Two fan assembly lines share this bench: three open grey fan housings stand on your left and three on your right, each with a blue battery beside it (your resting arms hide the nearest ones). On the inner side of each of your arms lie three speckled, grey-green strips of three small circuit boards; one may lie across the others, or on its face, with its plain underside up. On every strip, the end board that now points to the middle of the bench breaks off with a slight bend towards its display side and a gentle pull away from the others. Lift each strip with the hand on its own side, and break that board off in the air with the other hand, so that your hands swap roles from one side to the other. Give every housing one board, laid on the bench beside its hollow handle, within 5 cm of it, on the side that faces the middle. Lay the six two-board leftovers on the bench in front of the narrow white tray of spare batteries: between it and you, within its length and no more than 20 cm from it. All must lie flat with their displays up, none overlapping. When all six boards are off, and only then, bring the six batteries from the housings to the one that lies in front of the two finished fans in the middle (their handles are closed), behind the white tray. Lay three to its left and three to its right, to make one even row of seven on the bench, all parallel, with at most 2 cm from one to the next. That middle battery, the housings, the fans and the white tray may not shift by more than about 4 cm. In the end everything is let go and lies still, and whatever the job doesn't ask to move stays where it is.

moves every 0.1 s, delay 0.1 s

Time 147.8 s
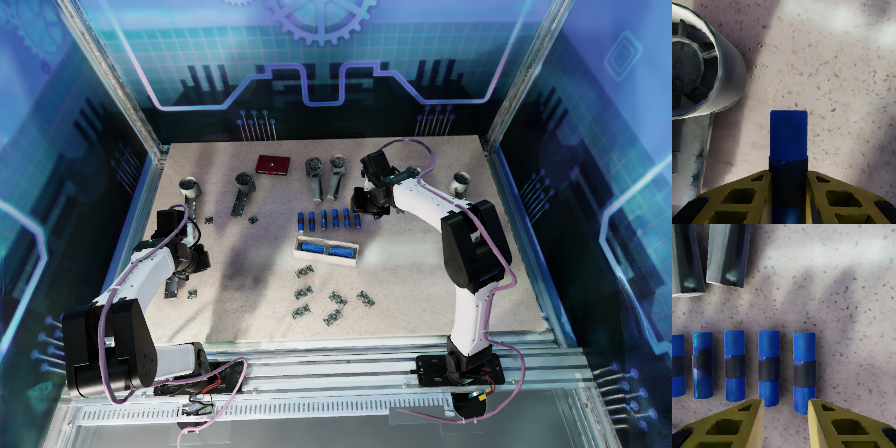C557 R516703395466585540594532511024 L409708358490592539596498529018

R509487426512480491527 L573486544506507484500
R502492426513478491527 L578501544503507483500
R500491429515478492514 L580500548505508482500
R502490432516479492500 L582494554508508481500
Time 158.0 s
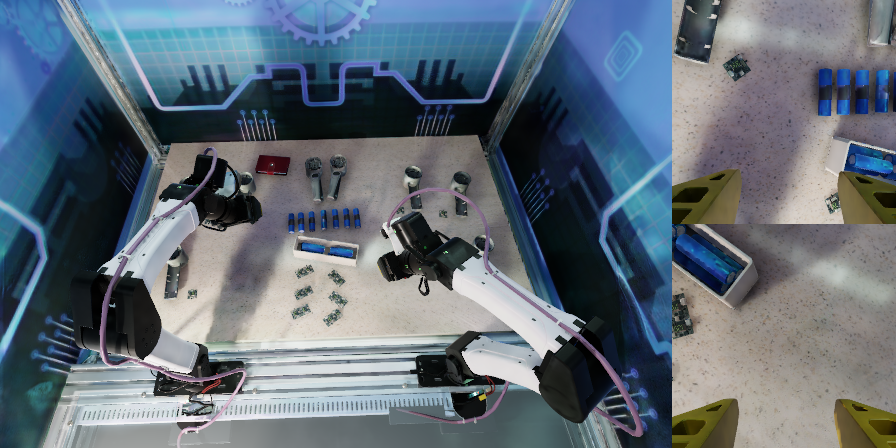C557 R534696348476587542588501547051 L443690377525587543595470505053

hold
hold
hold
hold
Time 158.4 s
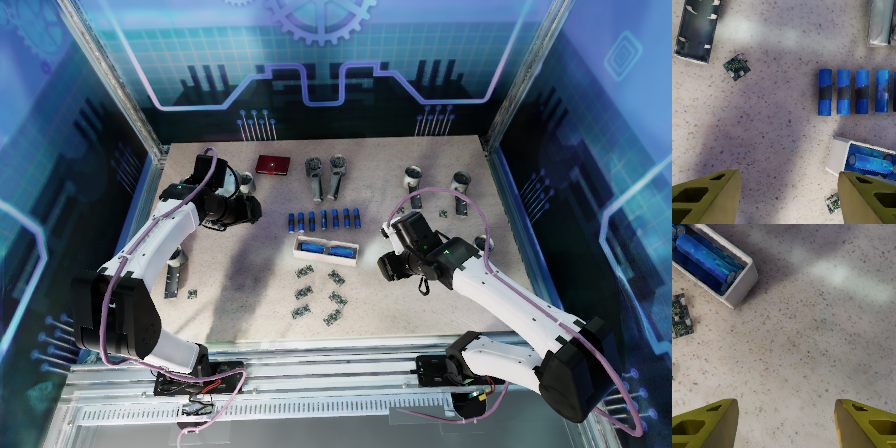C557 R534696348476587542588501547051 L443690377525587543595470505053

hold
hold
hold
hold
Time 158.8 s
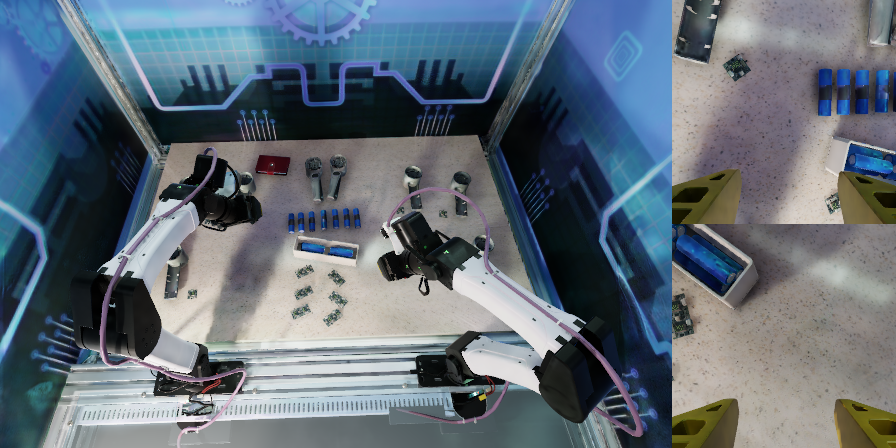C557 R534696349476587542588501547051 L443690377525587543595470505053

hold
hold
hold
hold
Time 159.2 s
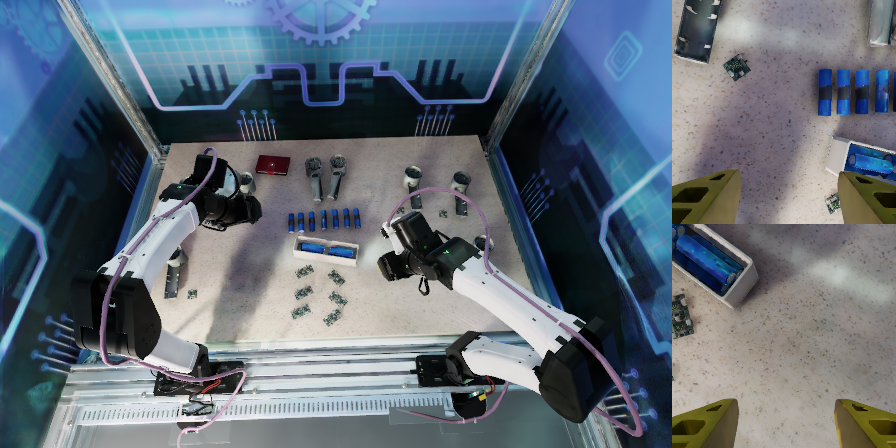C557 R534696349476587542588501547051 L443690377525587543595470505053

done
